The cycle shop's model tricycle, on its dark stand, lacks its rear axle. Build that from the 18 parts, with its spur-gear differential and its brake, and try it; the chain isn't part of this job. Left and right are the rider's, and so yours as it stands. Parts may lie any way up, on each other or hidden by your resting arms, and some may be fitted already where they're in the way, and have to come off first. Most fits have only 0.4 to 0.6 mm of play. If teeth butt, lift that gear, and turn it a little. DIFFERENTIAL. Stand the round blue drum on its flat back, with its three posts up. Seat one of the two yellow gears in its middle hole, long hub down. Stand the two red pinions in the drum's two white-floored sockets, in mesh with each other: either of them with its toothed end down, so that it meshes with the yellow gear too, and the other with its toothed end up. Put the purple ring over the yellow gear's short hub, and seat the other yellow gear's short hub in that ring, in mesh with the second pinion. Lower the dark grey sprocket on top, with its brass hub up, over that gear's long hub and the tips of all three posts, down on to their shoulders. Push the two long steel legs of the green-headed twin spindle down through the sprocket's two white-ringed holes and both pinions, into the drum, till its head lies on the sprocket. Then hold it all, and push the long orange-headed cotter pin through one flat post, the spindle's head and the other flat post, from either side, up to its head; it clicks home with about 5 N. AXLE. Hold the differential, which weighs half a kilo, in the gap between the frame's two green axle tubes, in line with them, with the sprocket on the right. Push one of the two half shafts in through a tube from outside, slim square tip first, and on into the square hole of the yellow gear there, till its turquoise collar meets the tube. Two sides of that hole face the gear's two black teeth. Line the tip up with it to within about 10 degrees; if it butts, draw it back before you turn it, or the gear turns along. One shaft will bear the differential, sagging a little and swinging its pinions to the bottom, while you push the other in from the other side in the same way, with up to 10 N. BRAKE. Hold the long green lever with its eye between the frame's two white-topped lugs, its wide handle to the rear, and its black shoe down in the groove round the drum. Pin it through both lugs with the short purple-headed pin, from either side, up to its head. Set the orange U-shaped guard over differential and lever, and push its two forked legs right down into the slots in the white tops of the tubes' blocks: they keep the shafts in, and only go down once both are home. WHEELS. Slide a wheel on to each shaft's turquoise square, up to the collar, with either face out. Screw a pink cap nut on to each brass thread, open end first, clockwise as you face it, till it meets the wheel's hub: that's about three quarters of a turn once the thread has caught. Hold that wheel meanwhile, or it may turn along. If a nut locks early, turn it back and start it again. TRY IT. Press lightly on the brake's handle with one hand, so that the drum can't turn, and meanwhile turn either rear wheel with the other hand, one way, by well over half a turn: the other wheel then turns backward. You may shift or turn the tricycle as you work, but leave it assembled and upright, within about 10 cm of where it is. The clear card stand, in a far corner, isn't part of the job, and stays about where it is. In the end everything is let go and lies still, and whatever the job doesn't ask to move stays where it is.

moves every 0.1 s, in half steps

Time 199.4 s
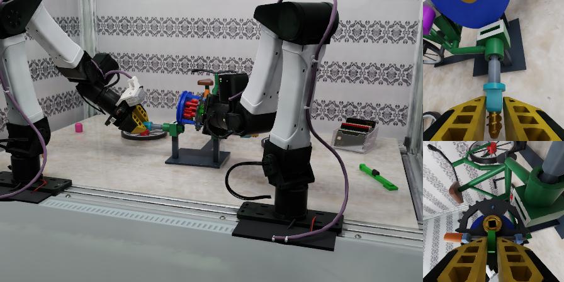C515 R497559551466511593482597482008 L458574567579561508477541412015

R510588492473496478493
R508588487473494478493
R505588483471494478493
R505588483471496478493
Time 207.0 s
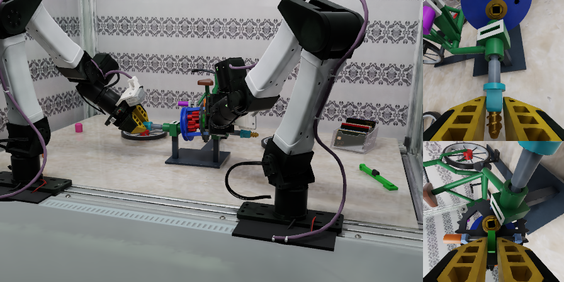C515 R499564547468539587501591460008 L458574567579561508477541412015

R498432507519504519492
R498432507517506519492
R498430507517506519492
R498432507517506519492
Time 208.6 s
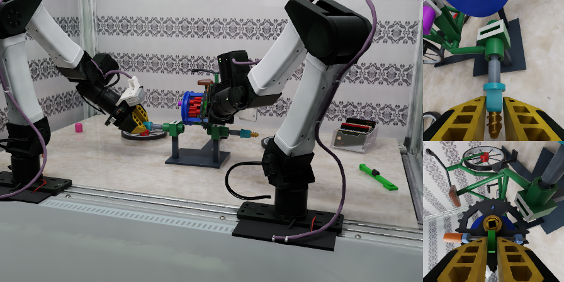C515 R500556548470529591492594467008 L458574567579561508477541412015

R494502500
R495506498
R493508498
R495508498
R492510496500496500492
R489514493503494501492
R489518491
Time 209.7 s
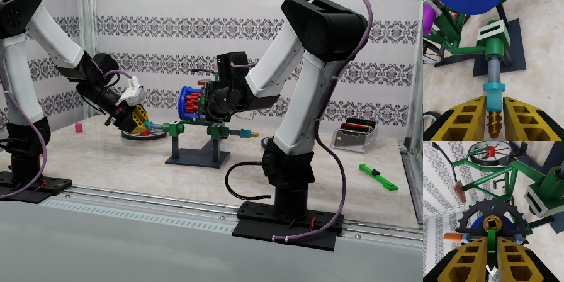C515 R498554549468524592490595472008 L458574567579561508477541412015

R497556478496496495492
R497550480496498495492
R502546480496498495492
R504548480495500493492
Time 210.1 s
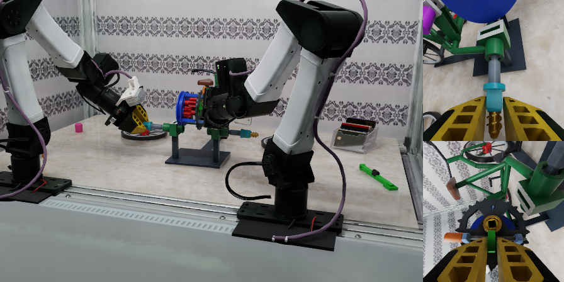C515 R497557548466523591490596472008 L458574567579561508477541412015

R506548481494500494492
R506546481493500492492
R509546482491500493492
R509544482491500493492
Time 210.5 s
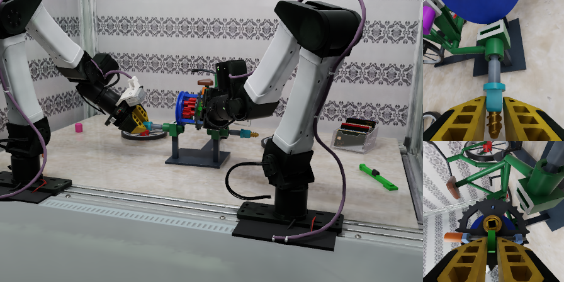C515 R496557548466522591490596473008 L458574567579561508477541412015

R509546482491500493492
R509544482491500493492
R507542485490500491492
R507540489489502491492
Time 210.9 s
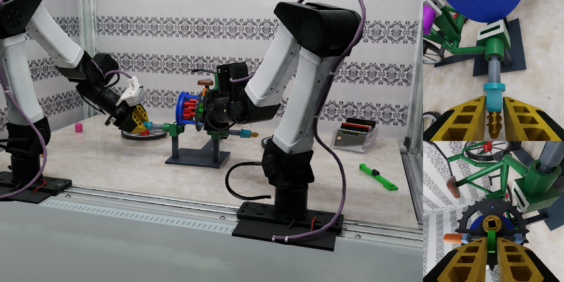C515 R497558547465520592489596475008 L458574567579561508477541412015

R507538491489502491492
R506538492489502491492
R506536494489500491492
R506536494489500491492
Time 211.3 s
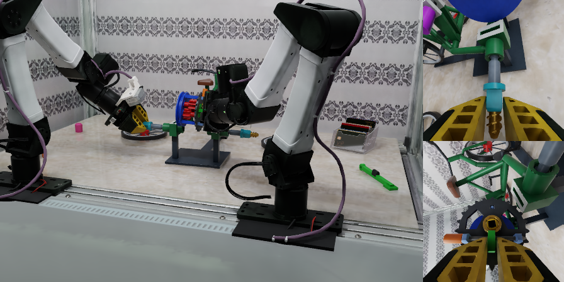C515 R497558546465520592489596475008 L458574567579561508477541412015

R506534494489500491492
R506534494489500491492
R506534494489500491492
R506534494489500491492
R506534494489500491492
R506532494489500491492
R504532494489500491492
R504532494489500491492
R504528494491500493492
R504528494491500493492
R509520495489500491492
R514514493488500489492
R515498495489500491493
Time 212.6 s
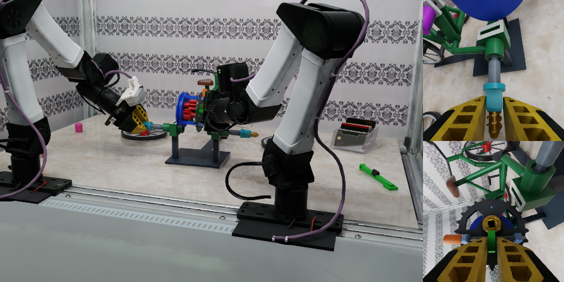C515 R497558545465522591490596474008 L458574567579561508477541412015

R517484500494502494493
R515484506496502495493
R500440517514502510493
R503432520517506518492
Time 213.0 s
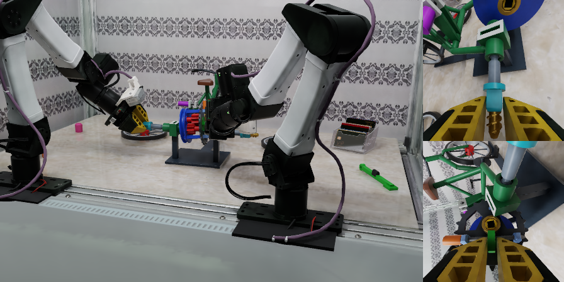C515 R499565543466535587502593464008 L458574567579561508477541412015

R503432520517506519492
R503432520517506519492
R503432520517506519492
R503432520515508520492
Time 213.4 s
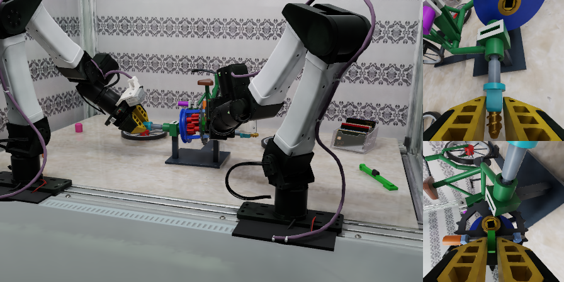C515 R499565543466535587502593464008 L458574567579561508477541412015

R503432520515508520492
R503432520517508519492
R503432520517508519492
R503432520517508519492
R503432520518508521492
R503430520518508521492
R502436518516508522492
R499440515516508522492
R499446515516508522492
R498452513514510523492
R496456512514510523492
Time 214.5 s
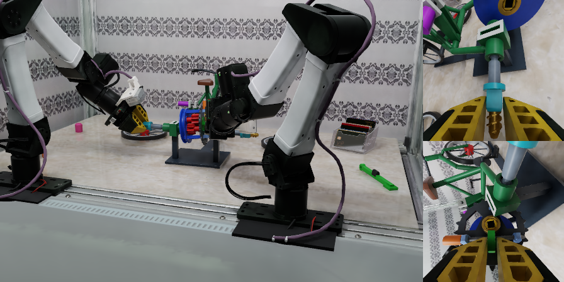C515 R499565543466535587502593463008 L458574567579561508477541412015

R498462511512510523492
R498466511510512524492
R495448517517512526492
R497438522522514528492
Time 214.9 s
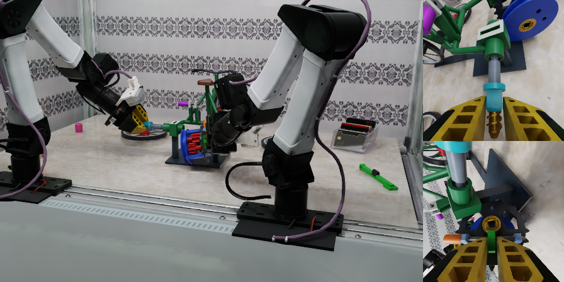C515 R500577538468548582508587452008 L458574567579561508477541412015

R490400537536516536492
R485390543540516537492
R485394543538516538492
R485400541536516536492
